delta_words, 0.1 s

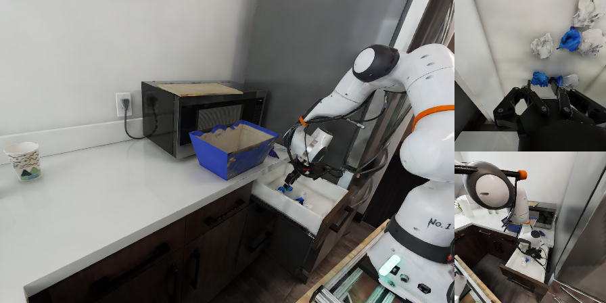R 405 609 978, -20 96 19, -70 0 -72, 57. Camera 496, 5 43 90, 99 -13 0

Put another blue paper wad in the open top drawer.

R right 3 up 15 near 4 tipaway 0 close 1
